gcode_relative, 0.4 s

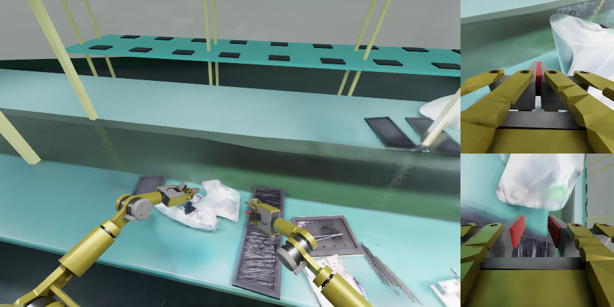R 583 -82 64, 70 41 -58, 64 -1 77, 38. L 666 163 82, 63 -52 -58, -64 -77 -1, 0. Base. Camera 59 1 838, 76 0 -65, 0 -100 0

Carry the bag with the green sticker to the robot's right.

T1 G91 G1 X11.9 Y11.1 Z-3.2 A0.6 B0.1 C-0.2 S39.1
T2 G91 G1 X9.5 Y-7.5 Z-8.0
